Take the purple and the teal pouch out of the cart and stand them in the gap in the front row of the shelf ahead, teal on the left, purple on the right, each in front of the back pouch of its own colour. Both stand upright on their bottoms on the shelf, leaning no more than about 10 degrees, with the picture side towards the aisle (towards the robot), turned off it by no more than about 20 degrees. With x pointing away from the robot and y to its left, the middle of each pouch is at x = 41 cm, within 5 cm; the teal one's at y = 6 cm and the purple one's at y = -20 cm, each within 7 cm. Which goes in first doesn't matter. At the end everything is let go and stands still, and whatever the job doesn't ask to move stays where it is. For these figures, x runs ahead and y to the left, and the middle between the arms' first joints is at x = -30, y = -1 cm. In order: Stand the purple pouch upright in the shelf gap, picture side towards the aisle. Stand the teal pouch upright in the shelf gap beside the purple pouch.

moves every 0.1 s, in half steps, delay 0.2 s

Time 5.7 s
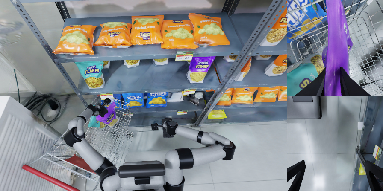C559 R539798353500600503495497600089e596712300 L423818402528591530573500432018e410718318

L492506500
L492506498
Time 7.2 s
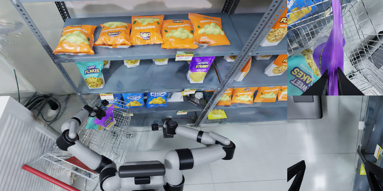C559 R540798352500600502496498600089e596710300 L423807391533592522574490433010e405708311

R483456511508508534500 L500372500500504496491
R480454507506510542500 L504372498500508496491
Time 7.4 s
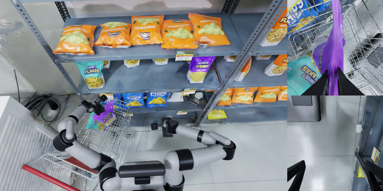C559 R537795354494600505495495600089e596708299 L423793393533591523573490433010e406701308

R477446513510510545500e503452446 L504370502502512498491
R479446515510510545500e498454450 L502366506506512500491
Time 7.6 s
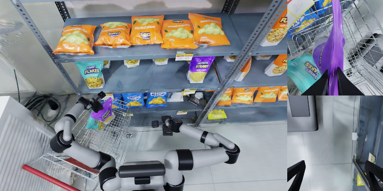C559 R535790356481598508498491600089e597705294 L423782393535591521572488432010e406695305

R481440521512512545500 L502368504506512500491
R481436525512512547500 L498368504504510500491
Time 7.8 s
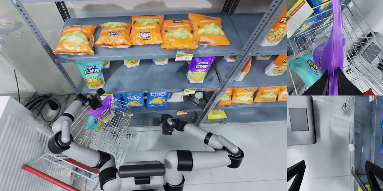C559 R531785356465593511501488599089e598701289 L423771392536591520569489428010e407690303

R479438523512512547500 L510372500504514500491
R481440523512514547500 L522372499506516502491e517464477
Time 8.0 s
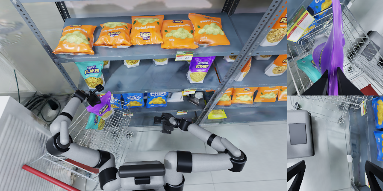C559 R528779358451586516505485599089e598698285 L423759393537591520565490425010e409685300

R481442521510514549500 L557392491506522502491e517468479
R481440525510514549500 L585408486508528500491
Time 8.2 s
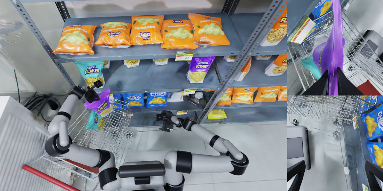C559 R525772360438576520510482598089e598697282 L424748393537591518562491422010e410681298

R483442525510514547500 L605430479506532500491
R481440525510512549500 L613446477506532500491
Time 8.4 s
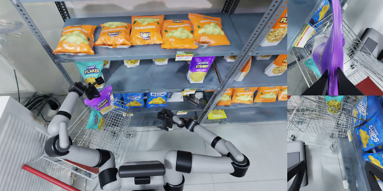C559 R522766362427563525516481597089e598696281 L429738392537591518556494417010e412679296

R483440525510514549500 L615450475506532502491
R483442525508514548500 L613448477508532502491
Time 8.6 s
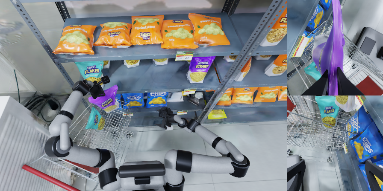C559 R519760364418550529521479596089e598697281 L439733390538591515546495412010e414676295

R481442523508514548500 L613448477508532502491
R481442525508512550500 L613448475506532502491
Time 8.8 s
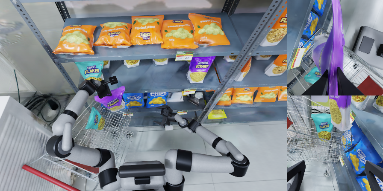C559 R517753366412534533527479594089e599698281 L450729389539591513537498407010e416674295

R483450523506512544500 L597456477504528502491
R487460523504512538500 L585460482504524500491e522492509
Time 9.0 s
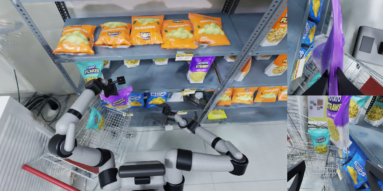C559 R514747367409518536533480592089e599700283 L462725387539591511526501404010e420671295

R493470520503510528500 L559466489504516500491e510500508
R499480518499508522500e493508518 L541476490502510498491
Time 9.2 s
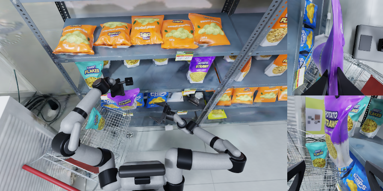C559 R511742369408504538537482591089e599703286 L471722385539592508516502401010e423670296

R507490514497508512500e494498510 L514490495
R505492512500506504500 L506492496
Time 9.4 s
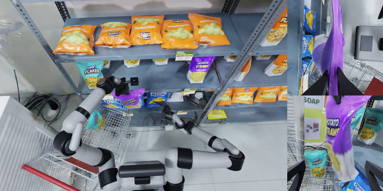C559 R510739369408496539539485591089e599705288 L477719384539592508510504401010e424670297

R507488514502506502500 L504488498
R507492512500506504500 L504488496
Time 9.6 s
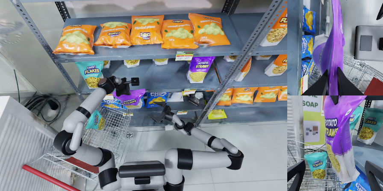C559 R510740370409494540540487591089e599705289 L478720384539592507510504401010e424670297

R508492510500506504500 L504488496
R508494510500506502500 L504490496
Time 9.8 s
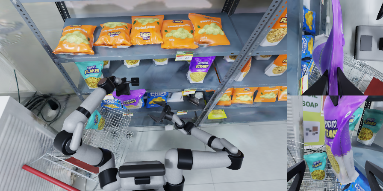C559 R510740370408494540540487591089e599705289 L478719384539592507510504401010e424670298

R506498508 L504490498
R504502504 L502490498
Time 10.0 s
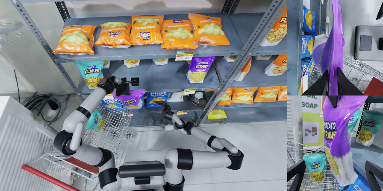C559 R510739370409493541541486590089e599705289 L478719383540592507510503401010e424670298

R502502502 L502494498
hold
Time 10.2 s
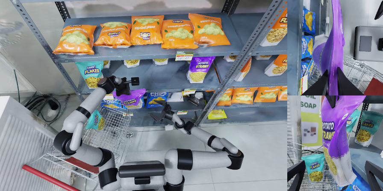C559 R510738371409493541542486590089e599705289 L478719383540591507510503401010e425670297

hold
hold
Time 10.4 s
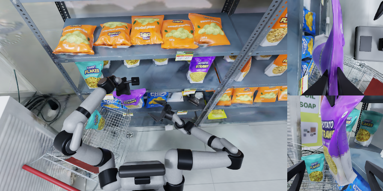C559 R510738371409493542542486590089e599705289 L478718383540591507510504401010e425670297

hold
R473500513502498502500
R447500527508498502500
R428500531510496502500
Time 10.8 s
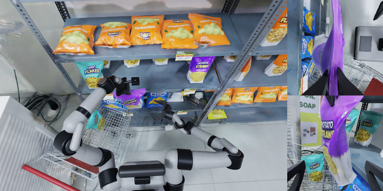C559 R510738372410492542543487589089e599705290 L478718383540591507510504401010e425670297

R453498518508496500500
R455502516504498500500
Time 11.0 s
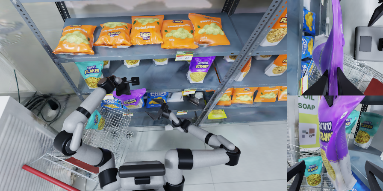C559 R504738375410490542543484589089e598709295 L478718383540591507510504401010e425670297

R447500527506500498500
R443496523506498500500
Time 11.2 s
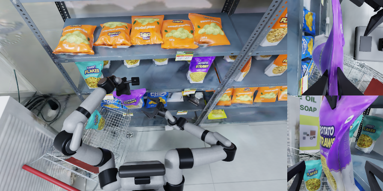C559 R500738377409489541542483589089e596712300 L478718383540591507510504401010e425670297

R445492517
R453494520
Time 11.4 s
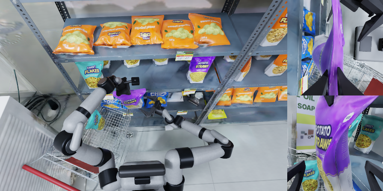C559 R494738379409488541542482589089e595715303 L478718383540591507510504401010e425670297

R459492518
R463490512
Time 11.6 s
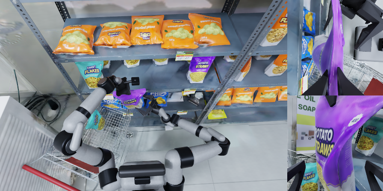C559 R490738381409488541542482589089e593717307 L478718383540591507510504401010e425670297

R471492513
R477492511
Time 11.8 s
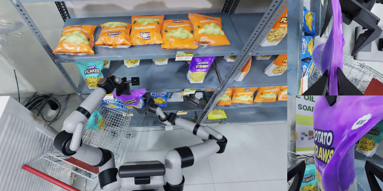C559 R486738383409488541542482589089e591719310 L478718383540591507510504401010e425670297

R482492507
R486492507
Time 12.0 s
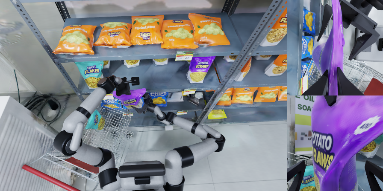C559 R483737384409488541542482589089e590720312 L478718383540591507510504401010e425670297

R488494507
R490494508
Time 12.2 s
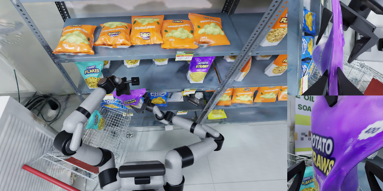C559 R481737384409488540542482589089e589721313 L478718383540591507510504401010e425670297

R490494508
R492494506
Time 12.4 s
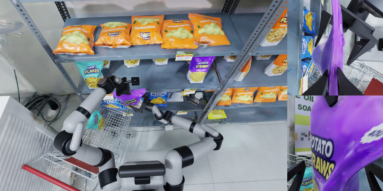C559 R480737385409488540542482589089e588721314 L478718383540591507510504401010e425670297

R494494504502500500460
R496494504504500498460
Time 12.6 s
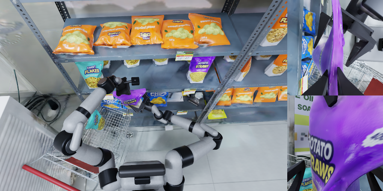C559 R479737385409488540542482589089e588721315 L478718383540591507510504401009e425670297

R498494504504500498460
R496496500502498498460
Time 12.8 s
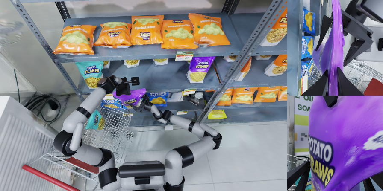C559 R479737386409488541542482589070e587722315 L478718383540591507510503401009e425670297

R496496500502500498460
R498494500502500500460
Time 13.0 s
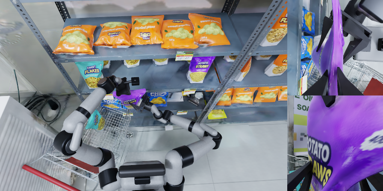C559 R479737386409488541542482589064e587722315 L478718383540591507510503401009e425670297

R496494500
R498496500
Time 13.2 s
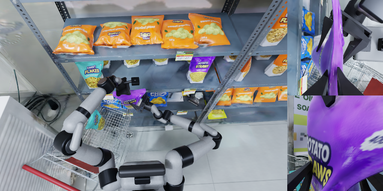C559 R479737386409488541542482589064e587722315 L478718383540591507510503401009e425670297

hold
hold
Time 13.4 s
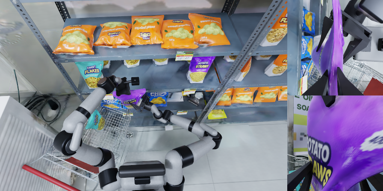C559 R479737386409488541542481589064e587722315 L478718383540591507510503401009e425670297

hold
L500502500500500502537
L500502500500500502537
L500504500500500500528
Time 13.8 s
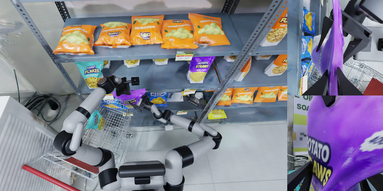C559 R479737386409488541542481589064e587722315 L478718383540591507510503401013e425670297

R502494500 L498506500498500500508
R502494500 L496506502
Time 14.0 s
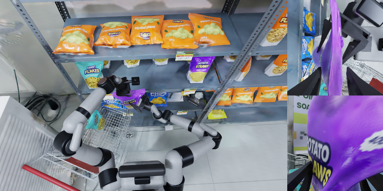C559 R479738386409489541542481589064e587722315 L479717383540591507509504401040e425669297

R502494500 L496504502
R502496500 L496502502
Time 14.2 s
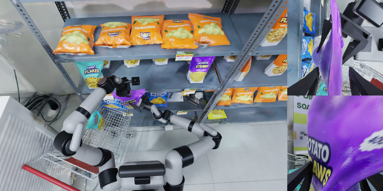C559 R479737386409489541542481589064e587722315 L479717383540591507509504401044e425669297

L478462499
L458422498
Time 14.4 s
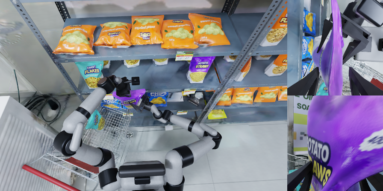C559 R479737386409489541542481589064e587722315 L479717383540591507510504401044e425669297

R523498513496500502490 L432410501502494502500
R549496528492502502490 L422420494504490502500
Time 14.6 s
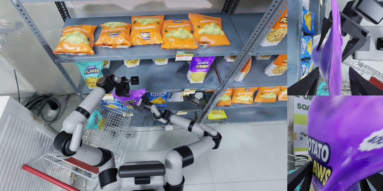C559 R479737386409488541542481589064e587722315 L476714383540592506510502400044e425669296

R582498548486506503490 L400468489502480504500
R601504557482506505490 L384504488500472506500
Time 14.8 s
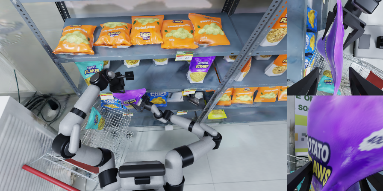C559 R480736387409488540541483590064e588721315 L469704383539592508512504401044e424668293

R605504557480506507490 L379530484498468506500
R603504557480506507490 L383534486500468506500e448526465
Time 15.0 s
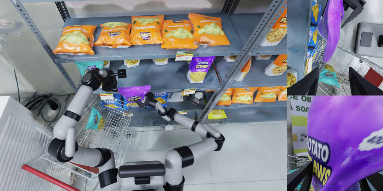C559 R489736392410489542543489590064e590720312 L458702382536592512520505402044e421668290

R603504557480506505490 L392550491502468506500
R601506555480506505490 L402562495502468504500
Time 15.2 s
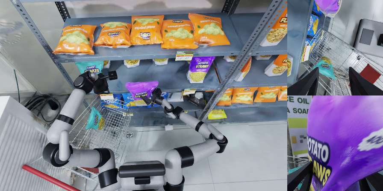C559 R499736398411489544545496589064e592718309 L446706380532594514531504405044e416670286

R599506559480504505490 L416588498498470504500
R597506563480504505490 L426598502500472506500
